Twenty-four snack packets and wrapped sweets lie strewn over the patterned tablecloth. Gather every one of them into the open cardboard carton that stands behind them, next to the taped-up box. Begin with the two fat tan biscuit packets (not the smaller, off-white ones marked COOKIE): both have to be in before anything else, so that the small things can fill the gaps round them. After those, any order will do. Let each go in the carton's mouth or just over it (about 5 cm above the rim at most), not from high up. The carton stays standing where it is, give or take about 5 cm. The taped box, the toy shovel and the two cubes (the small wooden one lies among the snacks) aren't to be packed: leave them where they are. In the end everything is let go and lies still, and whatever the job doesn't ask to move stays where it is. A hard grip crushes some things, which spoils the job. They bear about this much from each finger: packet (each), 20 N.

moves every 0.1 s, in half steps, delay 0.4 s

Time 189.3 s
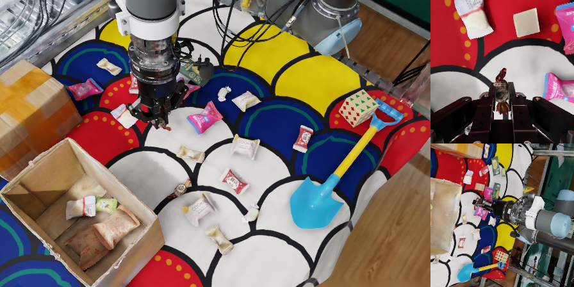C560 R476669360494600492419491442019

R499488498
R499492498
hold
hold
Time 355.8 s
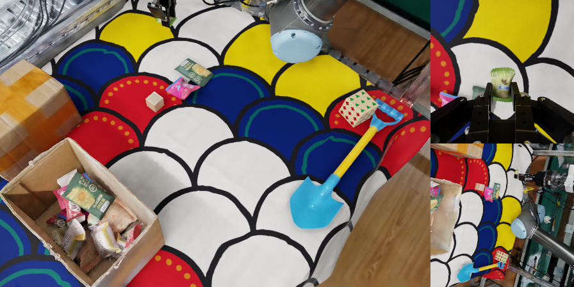C560 R476662429500600500463500407028

hold
hold
hold
hold
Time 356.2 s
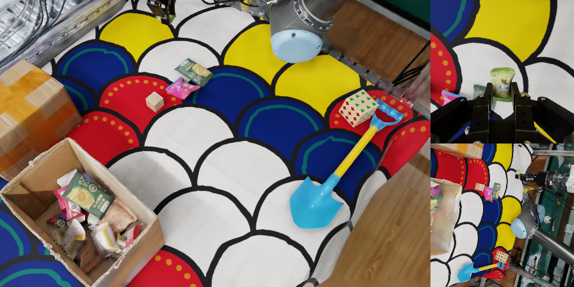C560 R476661429500600500463500407028

hold
R497482490498500501500
R493460480
R485428456497500502500
R479402434
R466400396495500504500
R455404362
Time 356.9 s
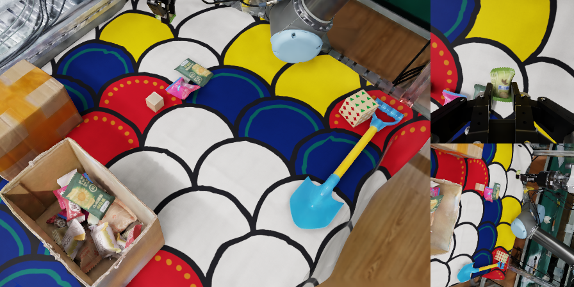C560 R476660429500600500463500407028

R445424334495500504500
R441444315495500504500
R437458303495500504500
R435468297495500504500
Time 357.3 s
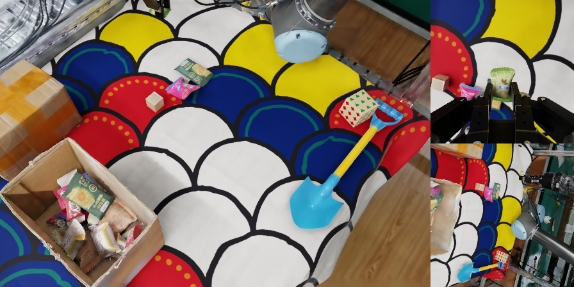C560 R473648420498600498463498407028

R433472294495500504500
R433476291495500504500
R433476291495500504500
R433478291495500504500
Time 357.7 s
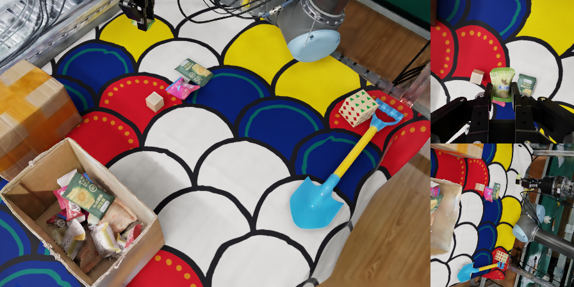C560 R465641398497600496463495407028

R433478291495500504500
R433480291495500504500
R433482291495500504500
R435486292495500504500
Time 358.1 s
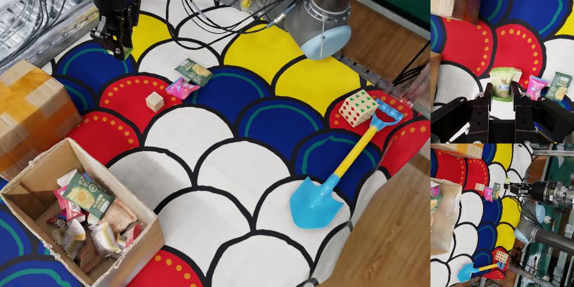C560 R457638373495600494463493407028

R435498292496500505500
R434510295
R442532319496500505500
R450550343
